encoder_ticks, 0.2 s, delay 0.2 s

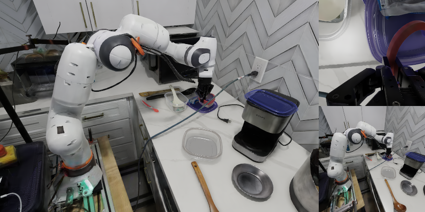R joints 1 25 4 -89 -6 117 92, 691 39 73, 3 -6 -100, 100 9 3, 11. Camera 119 -564 582, 36 74 -57, 90 -44 -2
2059,2336,2095,1036,1975,3379,3096,11

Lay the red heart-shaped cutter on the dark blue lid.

2065,2376,2093,1064,1970,3377,3105,0
